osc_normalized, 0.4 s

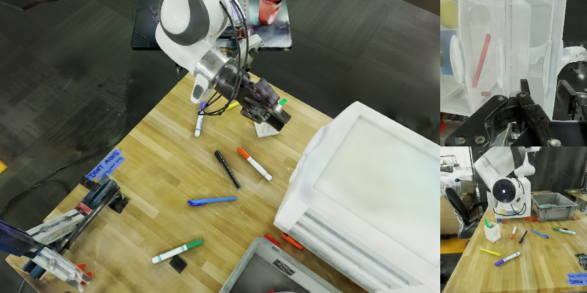R 668 172 283, 59 78 -21, 13 16 98, 33. Camera 1053 33 906, -46 1 -89, 0 100 1

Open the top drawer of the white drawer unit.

[0.152, 0.202, 0.006, 0.005, 0.001, 0.000, 0.22]
